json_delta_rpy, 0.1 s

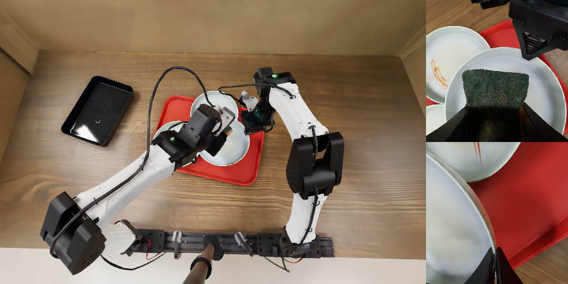R 361 -115 96, -19 28 -94, 32 -89 -33, 3. L 326 -18 174, 49 -41 -77, -64 -77 1, 40. Camera 50 -14 874, 33 2 -94, 3 -100 -1

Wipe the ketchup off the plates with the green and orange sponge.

{"right": {"position": {"x": 0.2, "y": 0.0, "z": -0.6}, "grip": 0.00}, "left": {"position": {"x": 0.1, "y": -0.2, "z": -0.3}, "rotation": {"roll": 0.1, "pitch": 0.0, "yaw": -0.1}, "grip": 0.00}}
